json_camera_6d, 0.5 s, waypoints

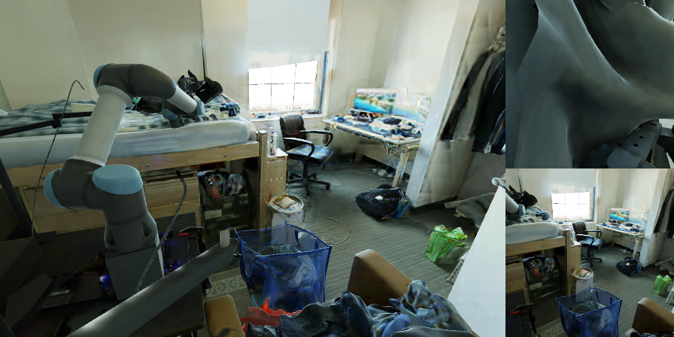R -496 -404 1512, -22 9 97, 88 45 16, 85. Camera 1434, 0 -92 -39
{"arm": {"position": [-0.496, -0.404, 1.512], "rotation": [0.422, -0.889, 0.179, 0.879, 0.449, 0.160], "gripper": 0.085}}

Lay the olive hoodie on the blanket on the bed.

{"arm": {"position": [-0.496, -0.404, 1.516], "rotation": [0.396, -0.875, 0.279, 0.895, 0.436, 0.094], "gripper": 0.085}}
